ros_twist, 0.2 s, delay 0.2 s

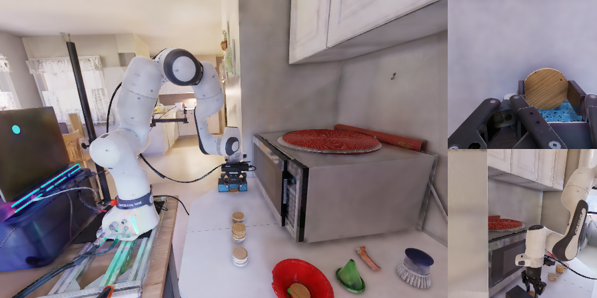R 407 244 32, -1 -2 -100, -100 8 0, 50. Camera 320 -645 523, 5 96 -28, 100 -6 -5

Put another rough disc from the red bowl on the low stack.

twist: {linear: {x: 0.055, y: -0.059, z: -0.027}, angular: {x: -0.08, y: 0.03, z: -0.04}}
gripper: {position: 0.035}
